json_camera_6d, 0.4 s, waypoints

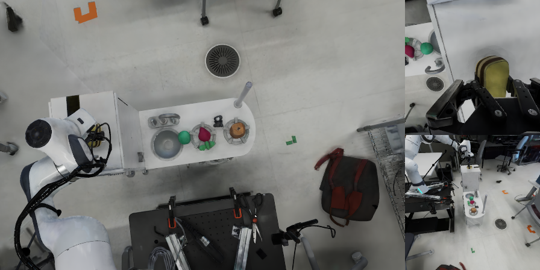R -392 7 1027, 1 3 100, -100 2 1, 43. Camera 1439, -1 -10 -99
{"arm": {"position": [-0.392, 0.007, 1.027], "rotation": [0.021, 0.999, -0.035, -1.000, 0.021, 0.008], "gripper": 0.043}}

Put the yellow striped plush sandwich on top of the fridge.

{"arm": {"position": [-0.395, 0.007, 1.036], "rotation": [-0.005, 0.999, -0.050, -1.000, -0.004, 0.001], "gripper": 0.003}}
